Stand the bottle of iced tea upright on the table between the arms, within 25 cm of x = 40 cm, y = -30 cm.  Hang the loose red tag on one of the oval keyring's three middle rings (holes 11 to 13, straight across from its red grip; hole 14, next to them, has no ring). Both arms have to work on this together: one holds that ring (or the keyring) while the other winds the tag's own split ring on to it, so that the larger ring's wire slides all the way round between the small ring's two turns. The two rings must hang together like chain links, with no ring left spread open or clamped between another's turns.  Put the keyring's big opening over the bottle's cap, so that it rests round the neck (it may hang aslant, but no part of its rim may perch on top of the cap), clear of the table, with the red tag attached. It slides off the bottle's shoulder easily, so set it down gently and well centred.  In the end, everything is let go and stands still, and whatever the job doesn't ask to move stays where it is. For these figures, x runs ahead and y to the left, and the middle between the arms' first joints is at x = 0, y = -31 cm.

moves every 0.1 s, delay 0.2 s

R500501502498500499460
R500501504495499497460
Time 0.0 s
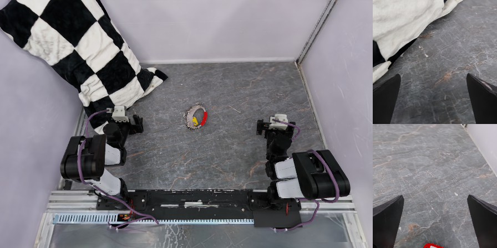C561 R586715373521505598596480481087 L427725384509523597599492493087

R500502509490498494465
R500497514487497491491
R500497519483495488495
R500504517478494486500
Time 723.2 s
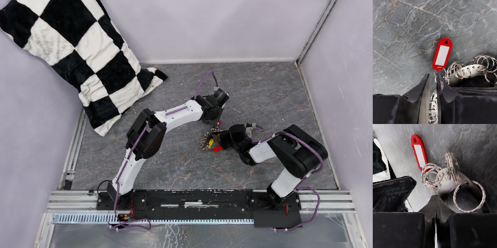C561 R522737369464558573524582447000 L521733379526588539588495453007

R504510494497500496500 L495515497498497506500
R504510494497500496500 L495515498498497506500
R504510494497500496500 L495513497499498506500
R504510494497500496500 L496508498499498504500
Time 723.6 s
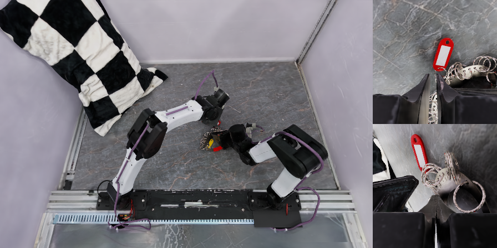C561 R522737369464558573524582447000 L521734379524589539589496454007

R504510494497500496500 L498502499
R504510494497500496500
R504510494497500496500
R504510494497500496500
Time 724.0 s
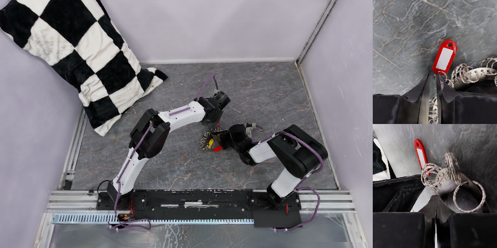C561 R522737369464558573524582447000 L519737378519590538590499456007

R504510494497500496500
R504510494497500496500
R504510494497500496500 L500502500
R504510494497500496500 L498505499501501499500
R504510494497500497500 L497508498502501499500
R504510494497500496500 L497508498
R504510494497500496500 L498505497
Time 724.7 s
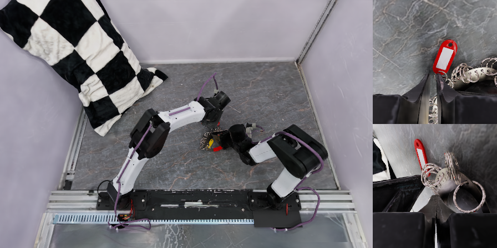C561 R522737369464558573524582447000 L519737378519590539590500456007

R504510494497500496500 L498505497
R504510494497500496500 L498504497
R504510494497500496500 L498504497
R504510494497500496500 L498505497
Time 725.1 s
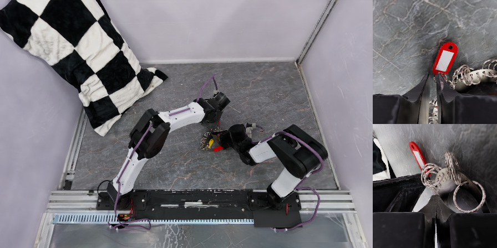C561 R522737369464558573524582447000 L519738378520590540590500456007

R504510494497500496500 L498504497
R504510494497500496500 L498504497
R504510494497500496500 L498504497
R504510494497500496500 L498504497
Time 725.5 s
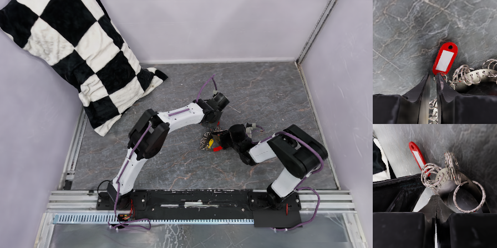C561 R522737369464558573524582447000 L519738378521589541590499456007

R504510494497500496500 L498504497
R504510494497500496500 L498504497
R504510494497500496500 L498504497
R504510494497500496500 L498504497
R504510494497500496500 L497504495500500501500
R504510494497500496500 L496504493
R504510494497500496500 L496504494
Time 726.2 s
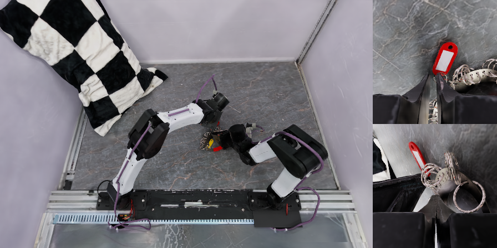C561 R522737369464558573524582447000 L519738378521589541590499456007

R504510494497500496500 L496504494
R504510494497500496500 L496504494
R504510494497500496500 L496504494
R504510494497500496500 L496504494
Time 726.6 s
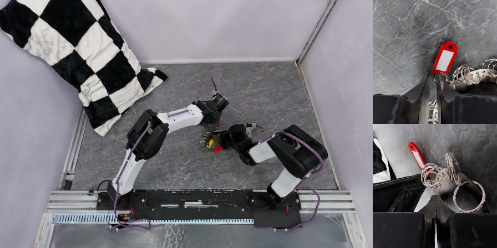C561 R522737369464558573524582447000 L519738378522588543590499456007

R504510494497500496500 L496504494
R504510494497500496500 L496504494
R504510494497500496500 L496504494
R504510494497500496500 L496504494
R504510494497500496500 L496504494
R504510494497500496500 L496504495
R504510494497500497500 L496504495
R504510494497500496500 L496504495
R504510494497500496500 L497503496
R504510494497500496500 L497503496
R504510494497500496500 L497503496
R504510494497500496500 L497503496
R504510494497500496500 L497503496
R504510494497500496500 L497503496
R504510494497500496500 L497503496
R504510494497500496500 L497503496
R504510494497500496500 L497503496
R504510494497500496500 L497503496
R504510494497500496500 L497501496
R504510494497500496500 L497500496
R504510494497500496500 L497500496
R504510494497500496500 L497500496
R504510494497500496500 L497500496
R504510494497500496500 L497500496
R504510494497500497500 L497500496
R504510494497500496500 L498500497
R504510494497500496500 L498500497
R504510494497500496500
R504510494497500496500
R504510494497500496500
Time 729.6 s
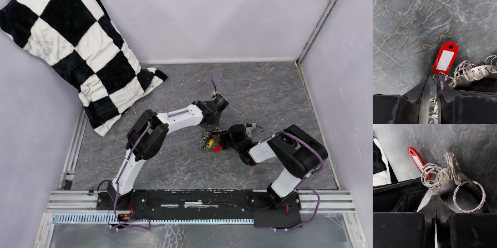C561 R522737369464558573524582447000 L518738377520588542590500456007

R504510494497500496500
R504510494497500496500
R504510494497500496500 L501499501
R504510494497500496500 L502499502
R504510494497500496500 L502499502
R504510494497500496500 L502499502
R504510494497500496500 L502499502501502499495
R504510494497500496500 L502499502501505499495
R504510494497500496500 L501500503501507499500
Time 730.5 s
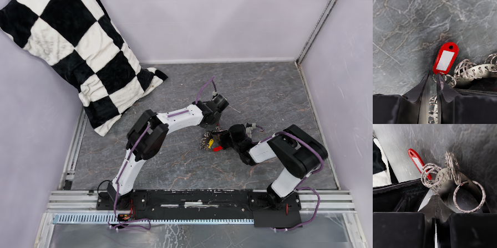C561 R522737369464558573524582447000 L518738376520589542590500456006

R504510494497500496500 L501500502501510499500
R504510494497500496500 L501500502501511499500
R504510495497500496500 L501500502500512498500
R505510495497500496500 L501500503500512498498
